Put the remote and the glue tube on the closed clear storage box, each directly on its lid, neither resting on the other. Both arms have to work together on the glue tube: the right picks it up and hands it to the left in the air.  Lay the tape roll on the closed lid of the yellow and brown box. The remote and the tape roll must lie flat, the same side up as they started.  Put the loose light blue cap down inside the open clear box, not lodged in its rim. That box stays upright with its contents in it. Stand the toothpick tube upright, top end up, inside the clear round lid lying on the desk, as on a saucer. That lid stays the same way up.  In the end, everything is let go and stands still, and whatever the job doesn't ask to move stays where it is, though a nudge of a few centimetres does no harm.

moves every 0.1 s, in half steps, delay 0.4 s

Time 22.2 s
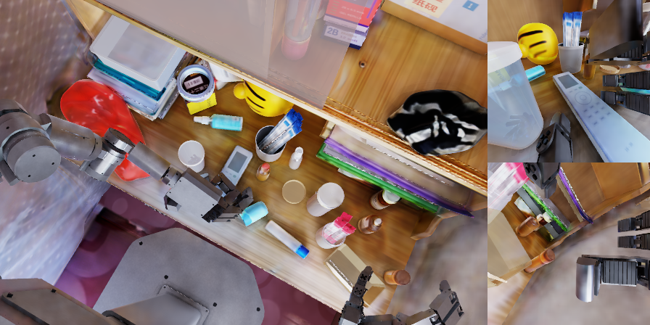C575 R577721243542539582410531531124e534720157 L483768306527573563594494466073e397673310

hold
L500500500500500500505
hold
hold
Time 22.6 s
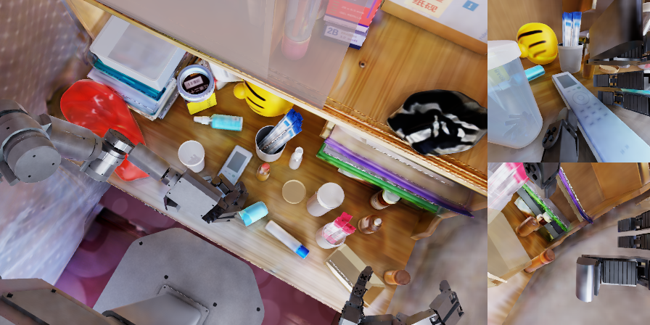C575 R577721243542539582410531531124e534720157 L483768305527573563594494466046e397674310

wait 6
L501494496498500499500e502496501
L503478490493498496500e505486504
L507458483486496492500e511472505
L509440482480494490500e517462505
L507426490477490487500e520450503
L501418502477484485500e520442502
